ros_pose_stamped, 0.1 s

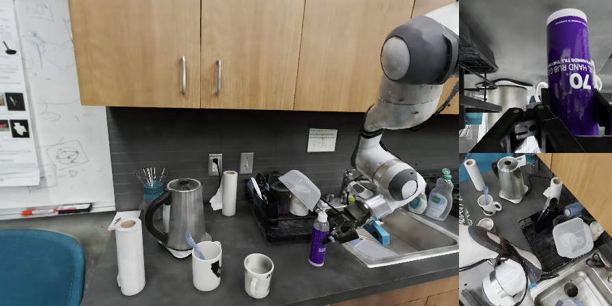R 404 -100 122, 41 71 -58, -86 50 1, 47. Camera 65 506 549, 79 -55 -25, -56 -82 4
pose: {position: {x: 0.4044, y: -0.1005, z: 0.1223}, orientation: {x: -0.441, y: 0.772, z: 0.232, w: 0.395}}
gripper: {position: 0.0469}

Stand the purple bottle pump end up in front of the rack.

pose: {position: {x: 0.4070, y: -0.1038, z: 0.1214}, orientation: {x: -0.440, y: 0.772, z: 0.228, w: 0.398}}
gripper: {position: 0.0073}
